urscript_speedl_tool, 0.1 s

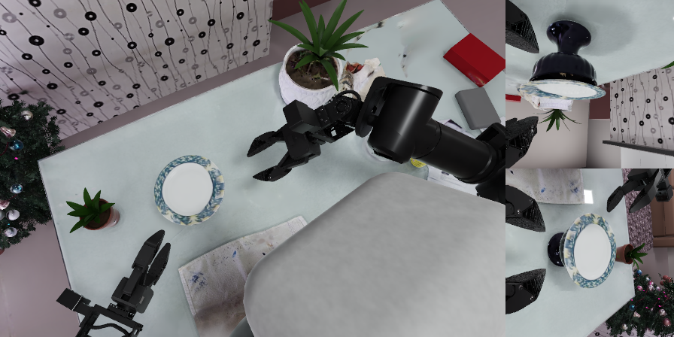R 1 641 216, -74 64 -19, -25 -1 97, 50. L -205 687 53, 33 29 90, 10 -96 27, 82. Camera 858, 0 95 31, 100 0 0

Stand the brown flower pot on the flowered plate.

speedl(in_tool([0.000, 0.000, 0.000, 0.00, 0.00, 0.00]), a=5) # right
rq_move(117) # right
speedl(in_tool([-0.004, 0.005, -0.010, 0.00, 0.03, 0.01]), a=5) # left
rq_move(1) # left
